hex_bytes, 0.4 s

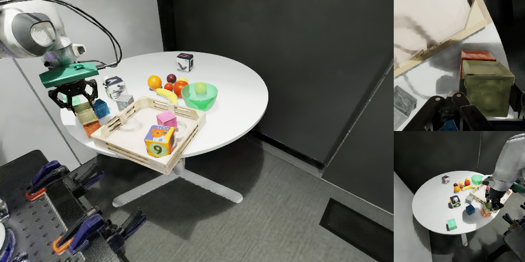R -392 383 557, 0 100 1, -83 0 -56, 48. Camera 487, -1 66 76, 100 2 0

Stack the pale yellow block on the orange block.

80F801831800800800E82
